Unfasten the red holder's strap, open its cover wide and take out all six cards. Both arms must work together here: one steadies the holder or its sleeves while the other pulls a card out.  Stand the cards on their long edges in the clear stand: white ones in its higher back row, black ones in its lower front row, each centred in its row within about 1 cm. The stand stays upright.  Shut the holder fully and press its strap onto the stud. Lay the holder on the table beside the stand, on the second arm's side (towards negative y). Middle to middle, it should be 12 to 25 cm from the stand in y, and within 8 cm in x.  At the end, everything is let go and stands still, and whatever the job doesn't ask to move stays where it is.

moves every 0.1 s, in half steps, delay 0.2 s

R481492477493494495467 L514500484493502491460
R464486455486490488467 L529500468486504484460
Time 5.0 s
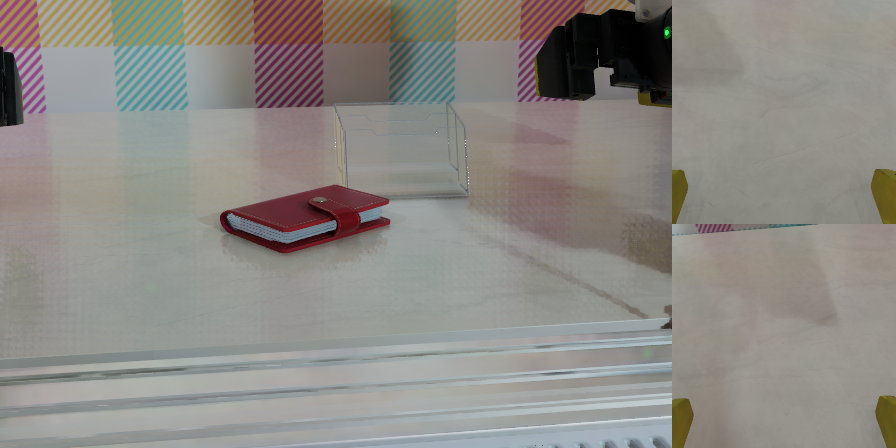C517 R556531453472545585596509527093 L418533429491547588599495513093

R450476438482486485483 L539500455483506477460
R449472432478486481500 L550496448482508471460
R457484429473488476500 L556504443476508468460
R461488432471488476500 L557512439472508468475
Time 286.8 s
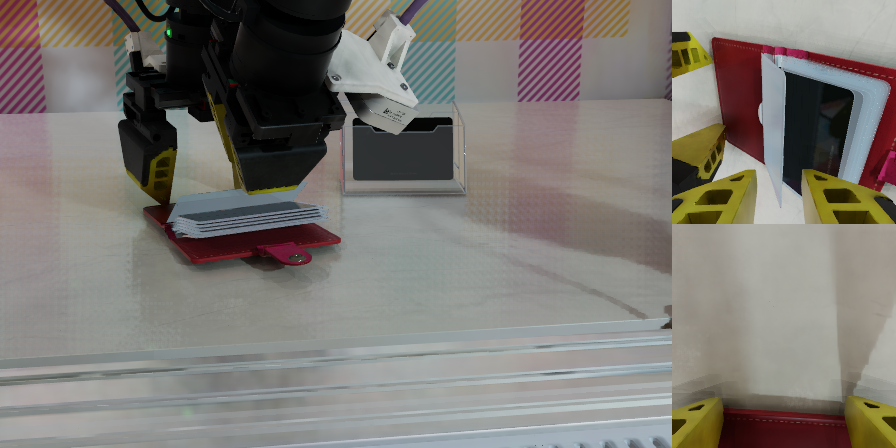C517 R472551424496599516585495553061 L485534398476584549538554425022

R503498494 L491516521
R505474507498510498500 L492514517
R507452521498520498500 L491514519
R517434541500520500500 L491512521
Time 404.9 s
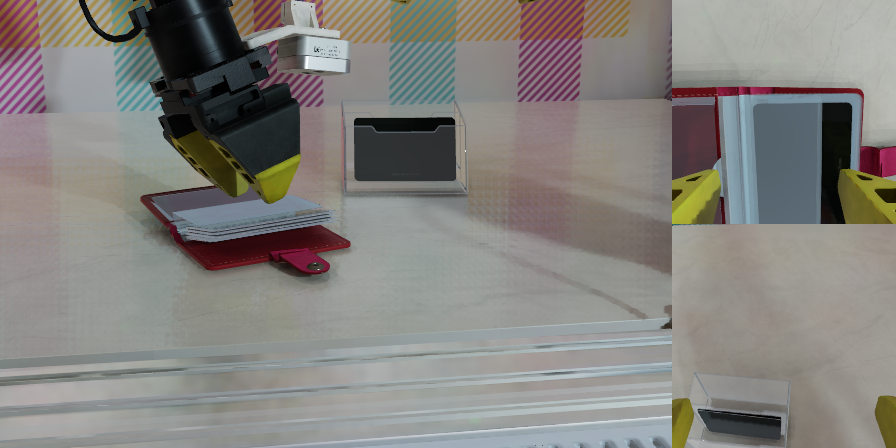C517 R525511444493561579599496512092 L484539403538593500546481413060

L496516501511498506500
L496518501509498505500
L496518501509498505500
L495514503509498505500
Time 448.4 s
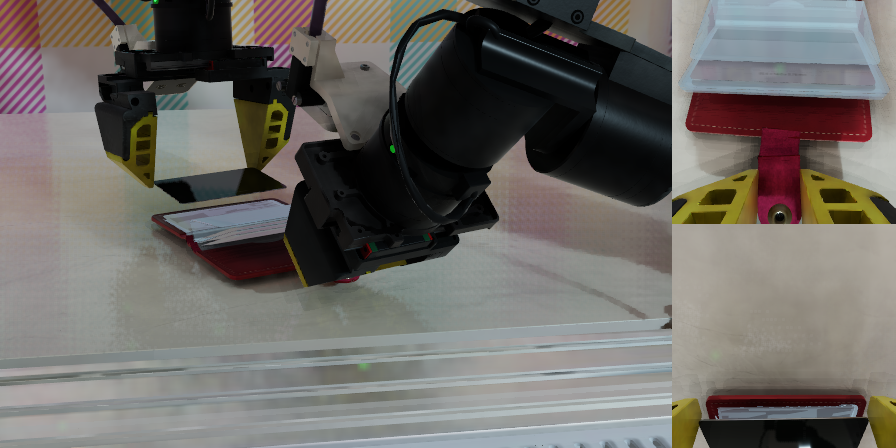C517 R474545418505600499582497557084 L500545377461569561584500554019

R481484524522500513500 L484506526
R479510517513500506500 L492506525503500496522
R487524508508500501500 L501506520503500494522
R489520507 L506508515505500493518
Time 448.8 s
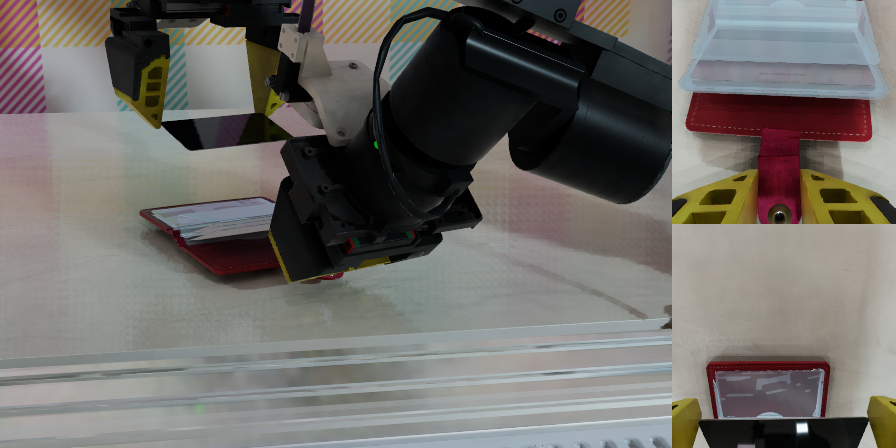C517 R474535421496599510582498556084 L497545378459569560584503554022

R492518503 L508510513505500493500
R492516503 L508510513505500493500
R494514499 L508508513505500493500
R498512500 L509508511505500493500
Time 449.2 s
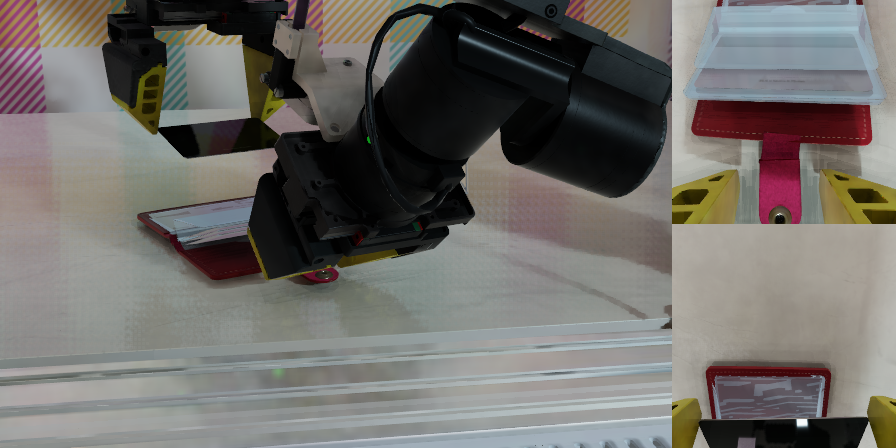C517 R474536421496599512582497557084 L497545379459569560584503554040

R502512500 L507506507
R502514500 L502478502
R502512500 L495452495
R502512500 L485452494496514499510
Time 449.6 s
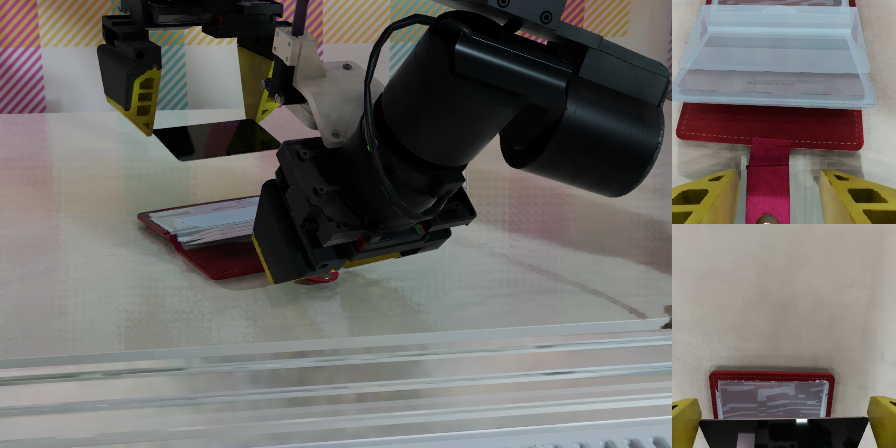C517 R473536421496599513582496557084 L498545380462569561584499554040

R502510498 L473462492494530503510
R502510498 L467482491493542509506
R502510500 L480494495493548505500
R502510500 L496498499494550501500
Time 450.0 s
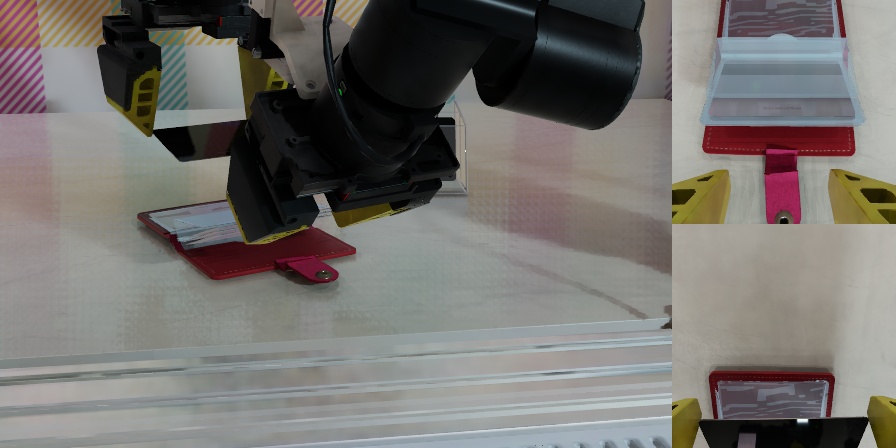C517 R473536421496599513582496556084 L494538379468570563588498548049

R502506500 L502496502492552497500
R499484518511508506500 L506494503492552497500
R499462534522514515500 L505494505493552495500
R516450543534518519500 L508498501493552495500
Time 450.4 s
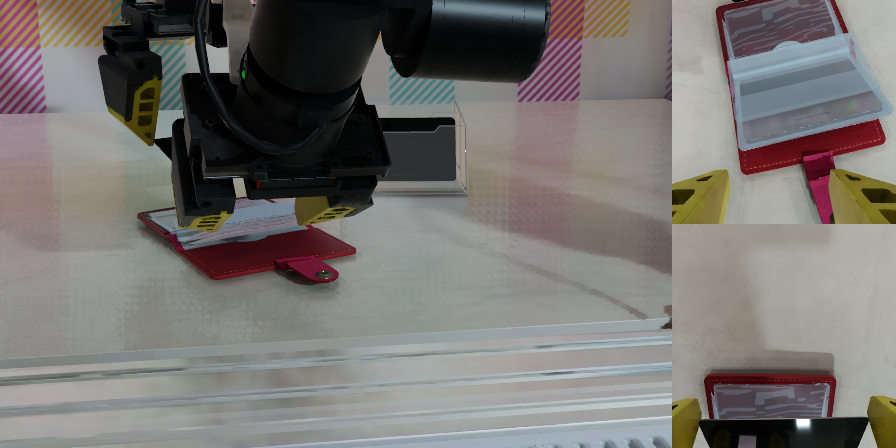C517 R473538421497599513583495556084 L488537378481572567597501526050

R528422546545520524500 L508500497489554494500
R529392553554522532500 L513500494489556494500
R522378562559522539500 L515498494487556494500
R523384566559524539500 L517500492487558494500
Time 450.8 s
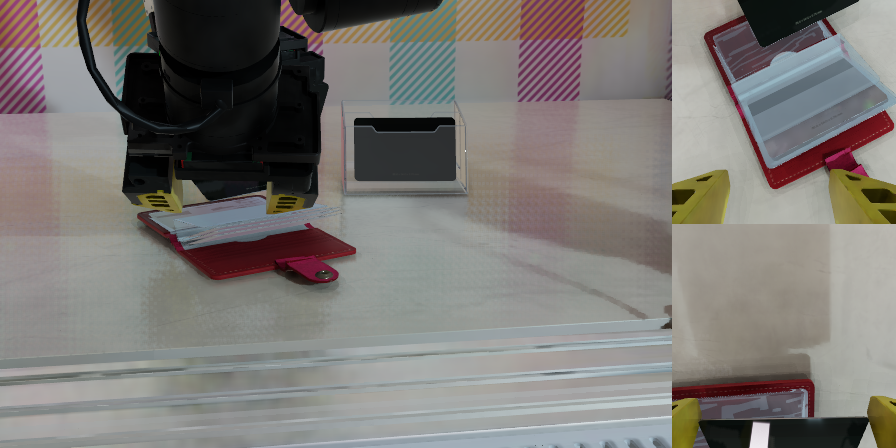C517 R481540423499597524586489549084 L482535379498574568600503500050

R527398564558524534500 L519498493487558492500
R533404565556526532500 L524498499487560492516
R537402566558526532500 L529496508489560492516
R539396566558526532500 L536494515489560492509
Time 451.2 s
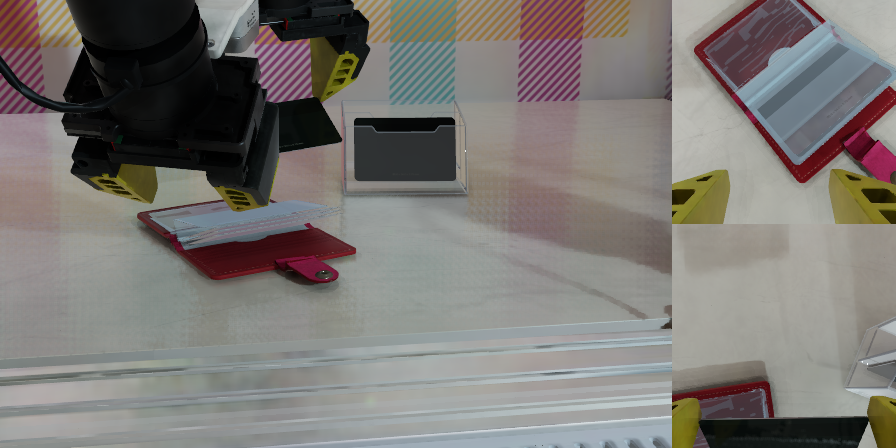C517 R487532428492588546591488539084 L477534379513577563597503477057

R539390566560526535500 L538494515489564490500
R539388564560526535500 L540492516491566489500
R542388562560528535500 L542488514492566487500
R546404561556526530500 L544486514494568487500
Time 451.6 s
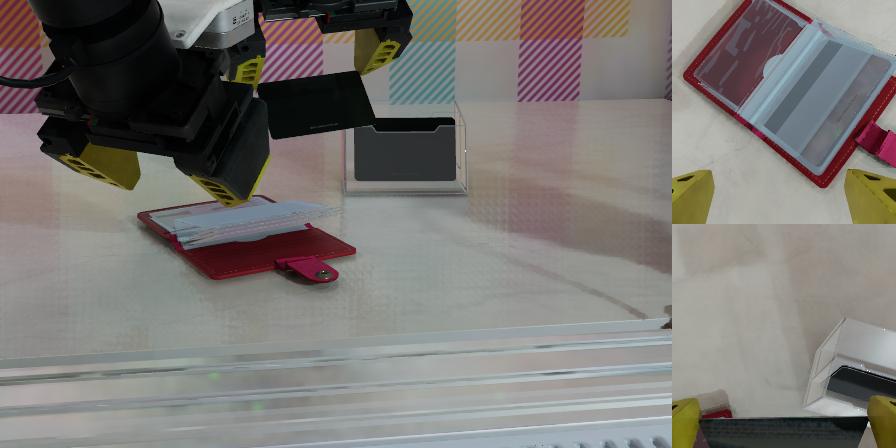C517 R495525434491576565595488527084 L474534384524580555590503456066

R551420558555526526500 L546482515494568485500
R551434554551524523500 L548478517494566483500
R546436549546520521500 L552472515497562481500
R534430545542516518500 L554470516499554482500
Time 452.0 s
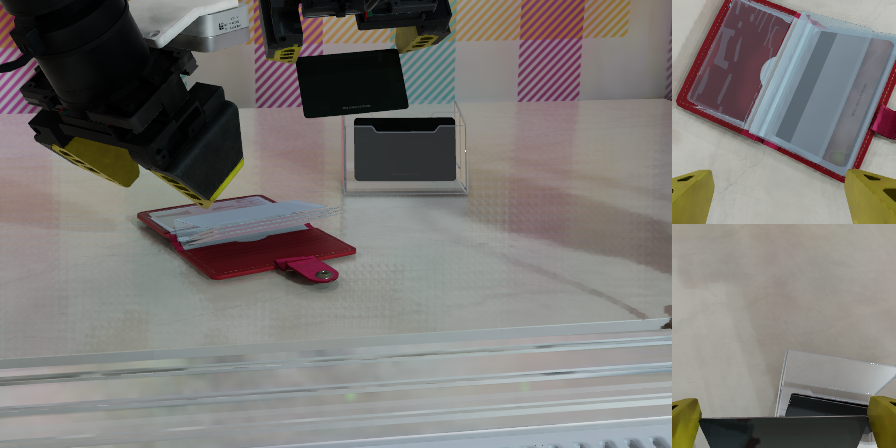C517 R503523440495561579598489514084 L472535388534583544577502437066

R519422537536510517500 L553476509498544484500
R518424533534510517500 L546482504496538485500
R518430527530508516500 L542484504494532485500
R523436525528508514500 L539482508494530485500
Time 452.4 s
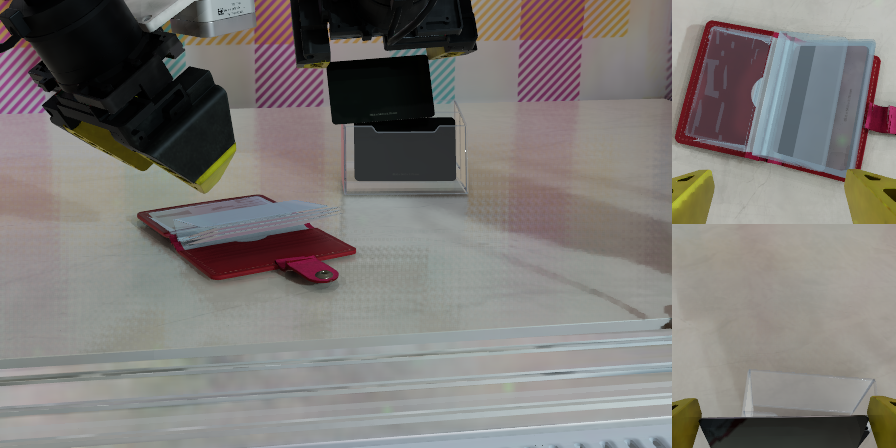C517 R508523443498553585599490509084 L473533390542583538566501425066

R523438525527508512500 L539482508494528485500
R521436525527508512500 L537482507494528485500
R523438523527508512500 L537484507494526487500
R521440521525508512500 L536484505494524487500
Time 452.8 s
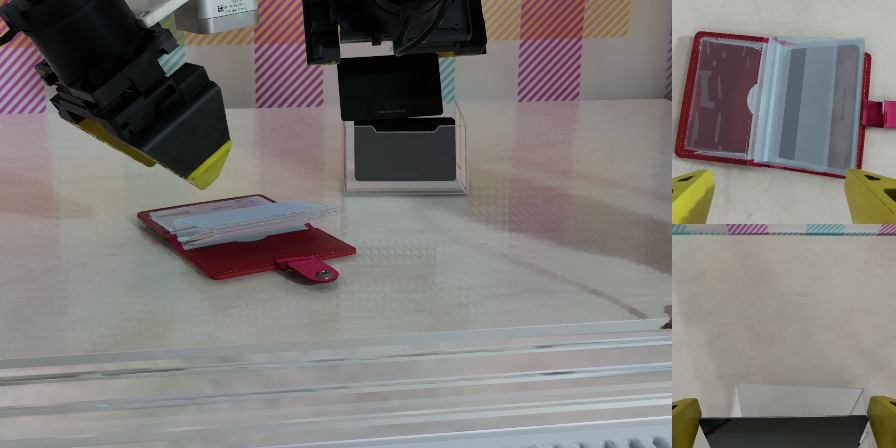C517 R510522445499547588599491505084 L473532392546583533559500419066

R516440518521506511500 L538486503494520485500
R508436517518504513500 L536486501494516485500
R506438515517504510500 L536486501494512485500
R508442513517504510500 L536486503496512485500
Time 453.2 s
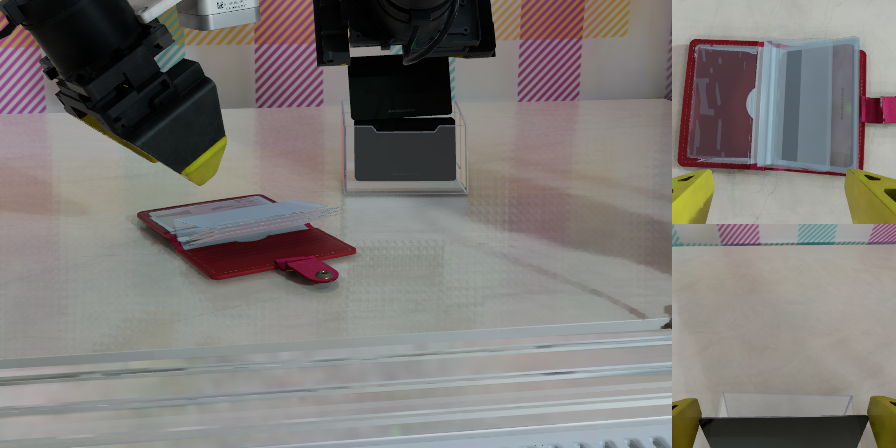C517 R512522446501544590600492503084 L473532392547583530554499416066

R508442513515504510500 L536486505496510485500
R507450511513504510500 L532486502496508485500
R503468506509502505500 L524488501498506488500
R500488502 L518492501499504490500
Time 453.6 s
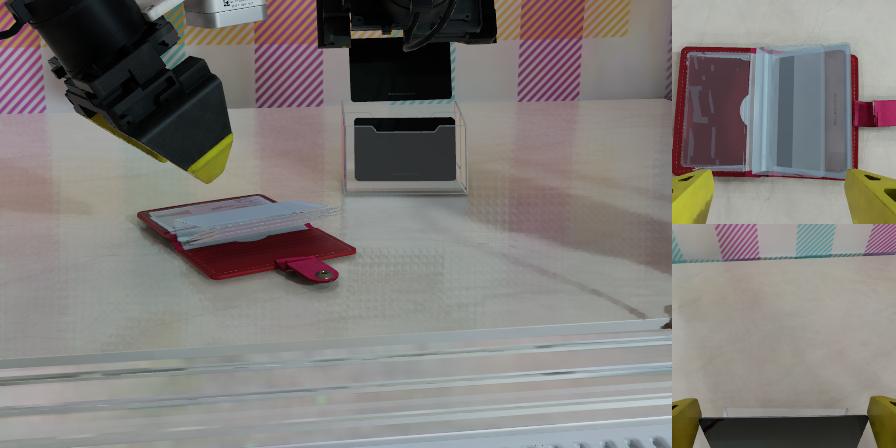C517 R513516448501539592600496501084 L475531393550583527552496414066

L512494504501502494500
R500504500 L507496505
R500506498 L503496506
R500506498 L501496504
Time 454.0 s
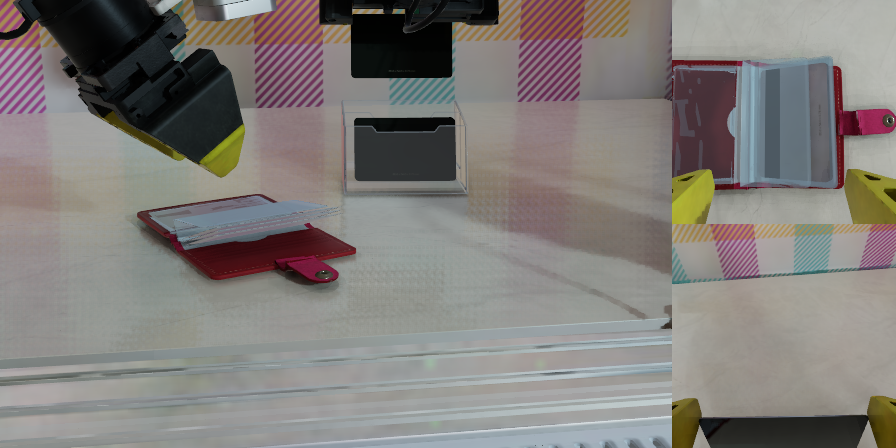C517 R513513448501537593600497501084 L477531392553581524550493413066

R500506498
R498504500
hold
hold
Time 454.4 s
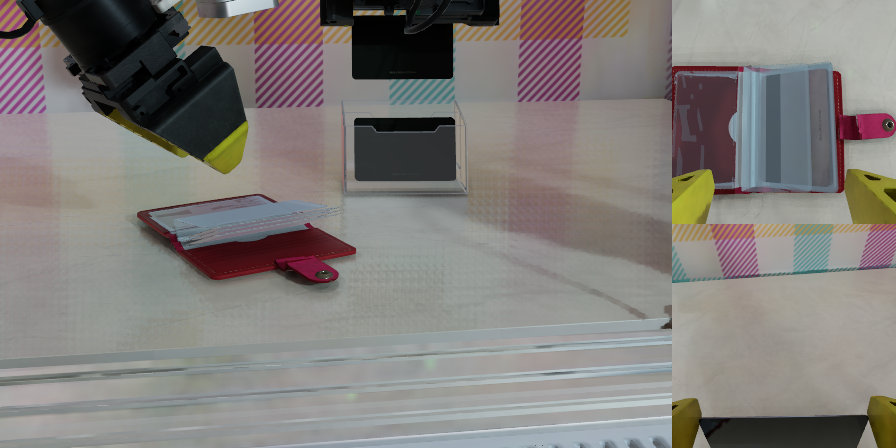C517 R513514448501537593600496501084 L477530393554581525550494413066

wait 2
R498516498494500501500
R499528496488500500500
R499540492488500500500
R497548490490498499500
R498556488490498499500
R496564485490498499500
R492562485494498501500
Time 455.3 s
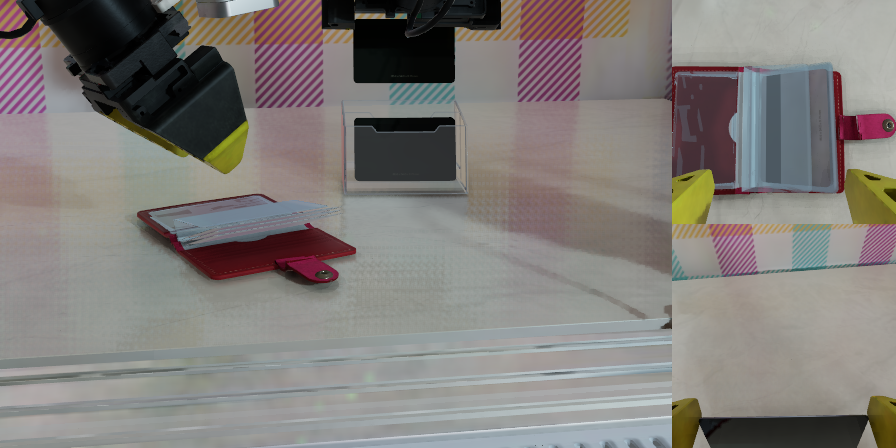C517 R514516447502539592600496500084 L477530393554581525550494413066

R490556486495498503500
R490552486
R488550486495498503500
R490548486
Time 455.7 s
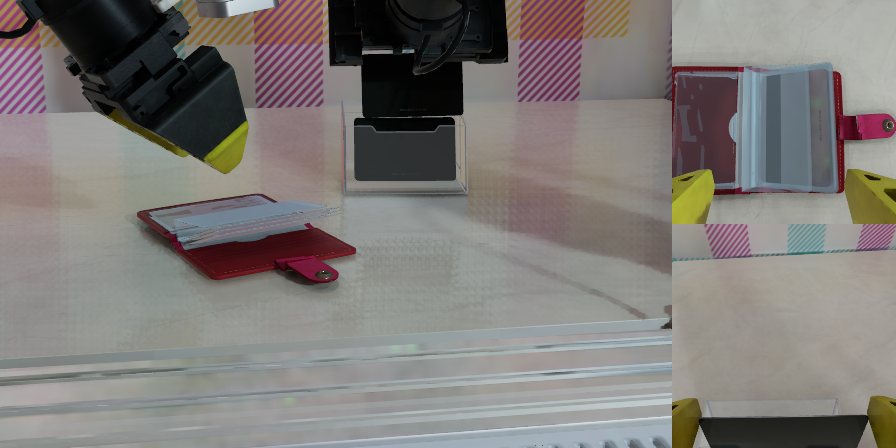C517 R515522447502540592600495500084 L477530393554581525550494413066

R490538488
R490532488
R490536486
R490534488
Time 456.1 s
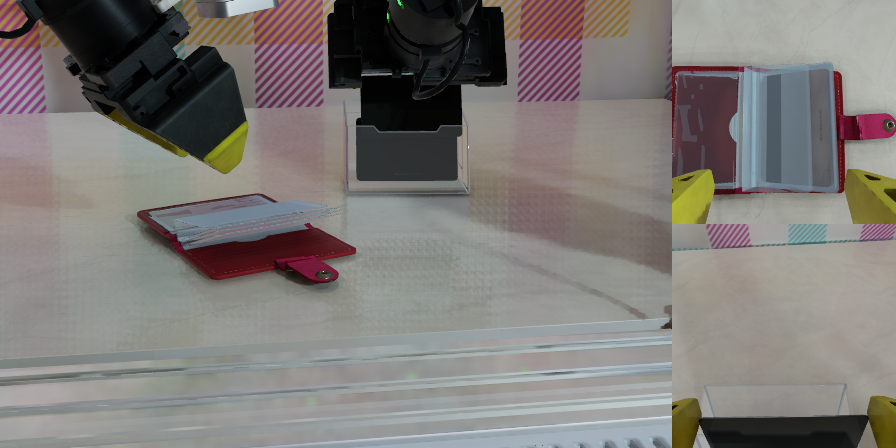C517 R515526446502541591600495500084 L477530393553581525550494413066

R491534489
R491532489
R493530489
R493526491
